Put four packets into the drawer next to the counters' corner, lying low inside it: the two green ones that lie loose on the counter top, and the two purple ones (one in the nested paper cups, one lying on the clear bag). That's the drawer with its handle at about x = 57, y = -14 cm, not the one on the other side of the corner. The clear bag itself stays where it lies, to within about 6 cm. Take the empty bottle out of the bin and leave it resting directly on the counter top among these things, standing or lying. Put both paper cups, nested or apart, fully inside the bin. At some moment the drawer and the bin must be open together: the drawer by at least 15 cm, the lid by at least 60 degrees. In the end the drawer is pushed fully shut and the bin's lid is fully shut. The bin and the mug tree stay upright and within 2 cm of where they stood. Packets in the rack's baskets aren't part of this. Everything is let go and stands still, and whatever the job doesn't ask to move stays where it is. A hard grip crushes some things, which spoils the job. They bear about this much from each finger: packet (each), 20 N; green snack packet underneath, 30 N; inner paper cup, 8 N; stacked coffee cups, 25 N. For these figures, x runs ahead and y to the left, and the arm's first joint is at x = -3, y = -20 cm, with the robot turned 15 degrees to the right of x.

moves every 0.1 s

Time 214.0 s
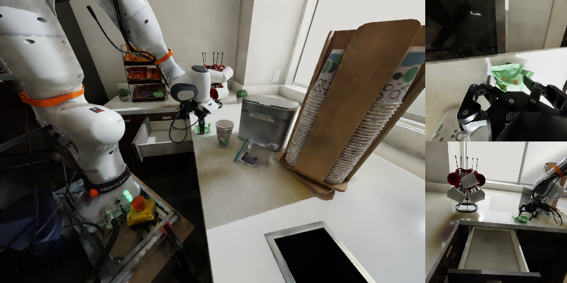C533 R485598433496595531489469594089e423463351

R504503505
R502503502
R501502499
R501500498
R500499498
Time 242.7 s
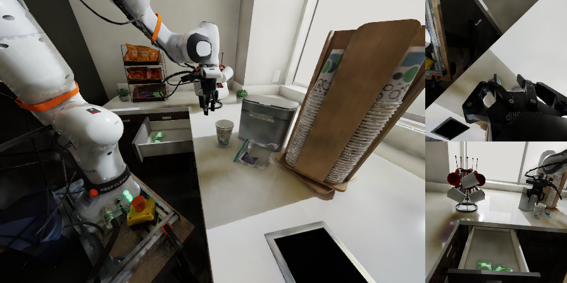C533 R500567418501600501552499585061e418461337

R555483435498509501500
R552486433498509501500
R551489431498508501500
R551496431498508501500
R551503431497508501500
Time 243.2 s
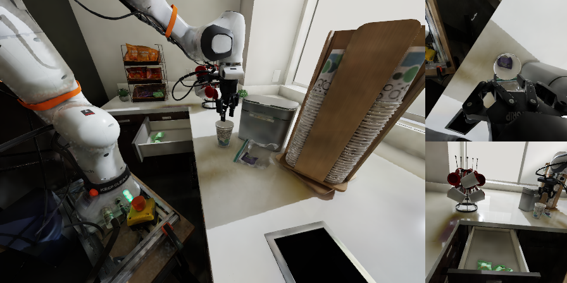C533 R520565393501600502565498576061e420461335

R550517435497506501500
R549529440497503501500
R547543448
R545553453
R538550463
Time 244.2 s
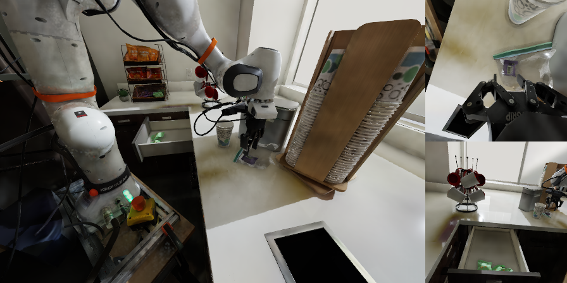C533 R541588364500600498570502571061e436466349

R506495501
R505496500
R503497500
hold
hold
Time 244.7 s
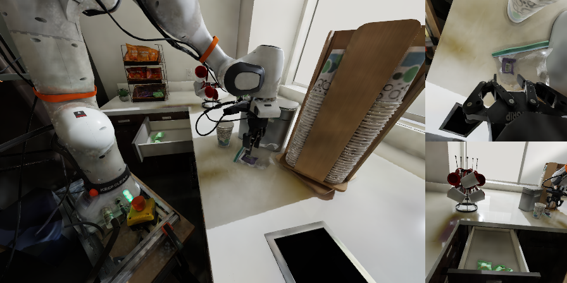C533 R543586364501600499568500573061e436466349

R498501502
R498501502
hold
hold
hold
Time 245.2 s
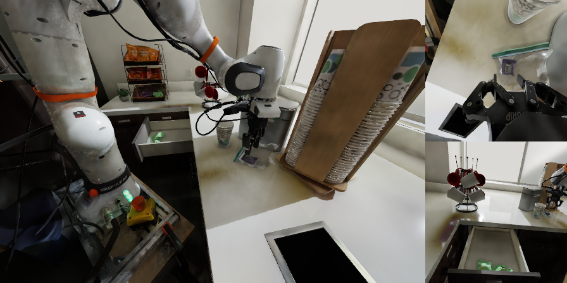C533 R542587365500600499568501573061e437466350

hold
hold
R499510502
R498520505501499500500
R498527505
R499530503
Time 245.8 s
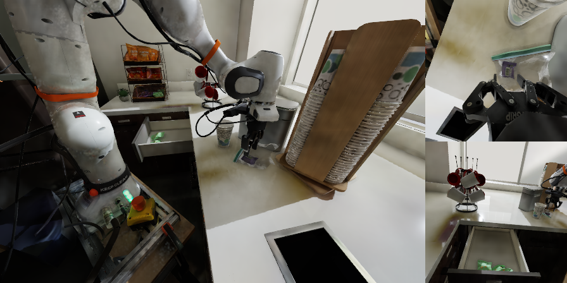C533 R541590366498600500568502573061e439467352

R501530501
R502528499
R502526499
R502525498
R502518498
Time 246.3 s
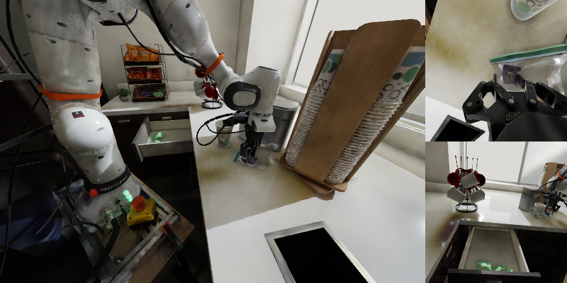C533 R541600366497600499568502574061e443470356

R502511498500499497500
R502505499500499497500
R502502499500499497500
R502500499500500497500
R502500499500500497500
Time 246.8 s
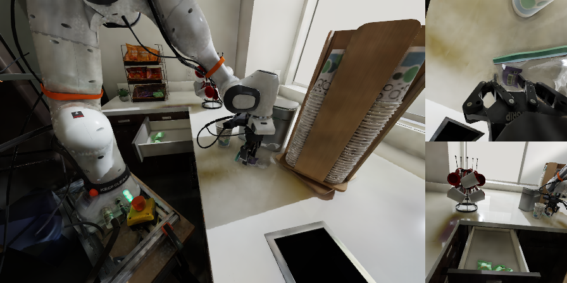C533 R542602366498600499568502574061e444471357

hold
hold
R498500500
R498499501
R498498501
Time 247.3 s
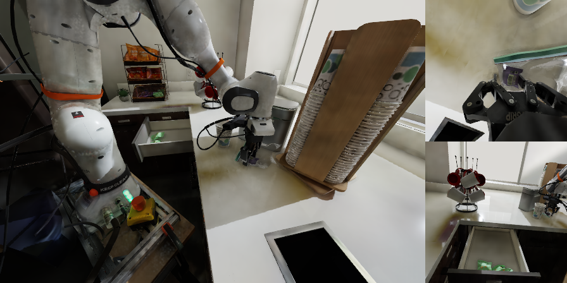C533 R542602366500600499568501574061e444471357

R498498501
R498498501
R498498501
R498498501
R499498500
hold
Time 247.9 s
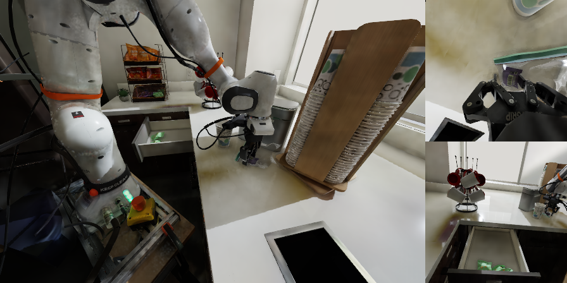C533 R542602366500600499568500574061e443470357

hold
hold
hold
hold
R500500499500500500466
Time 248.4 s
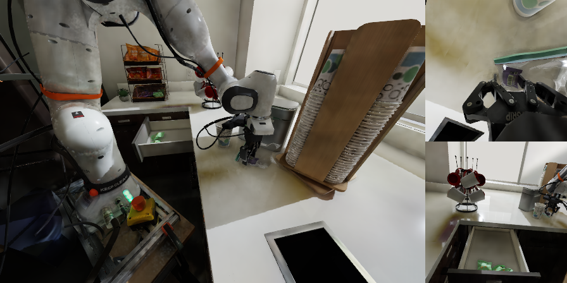C533 R542602366500600499567501574059e443470357

R500500499500500500466
R500500499500500500469
R500500499500500500478
R500500499500500500486
R500500499500500500486
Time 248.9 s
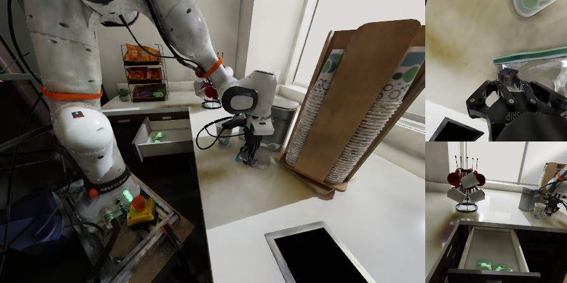C533 R542602366500600499567501574041e443470356

R500490500500500500486
R500480500
R499466501
R496456503
R493447506
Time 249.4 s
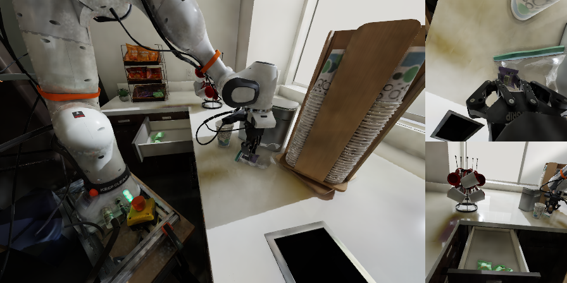C533 R542594366502600499566500575041e439468353

R492443507
R492448507
R493456506
R495472503
R497485502
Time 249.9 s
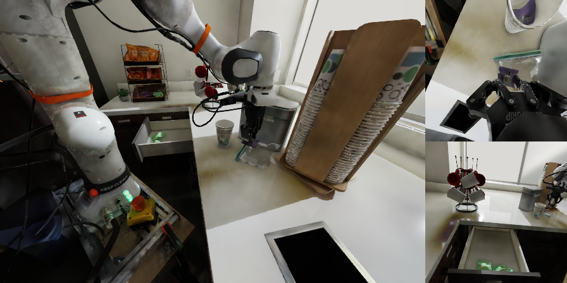C533 R540578368502600500566498575041e431464344

R499494501
R500498500498502502490
R500499500498501502490
hold
R501498501
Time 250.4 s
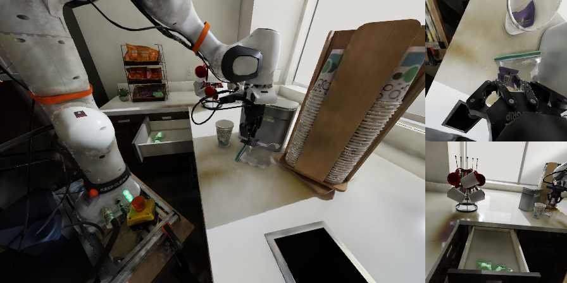C533 R539577368501600500567500574041e431464344

R503499500
R503500500
R503501499
R502502499
R502502500
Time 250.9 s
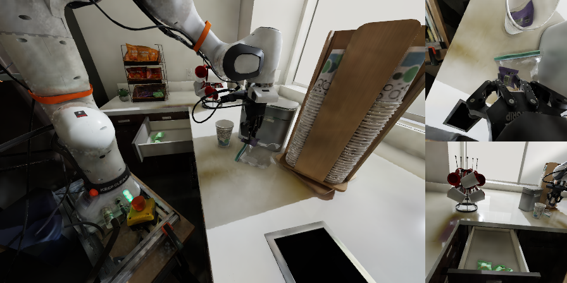C533 R539577368500600499567501574041e431464344

hold
hold
hold
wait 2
R493487508501497500490
R486474517501494500490
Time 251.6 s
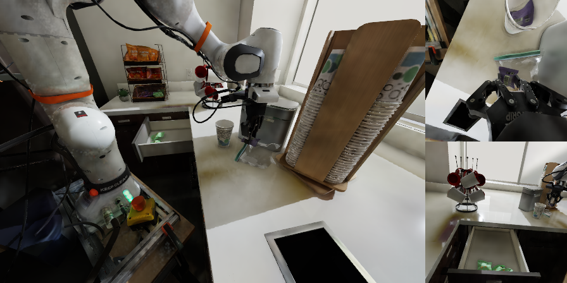C533 R540576369500600498566502575041e431464345

R475458531501489500490
R465446542502485500490
R454451554502481500490
R447461560502478499490
R442479562502476499490
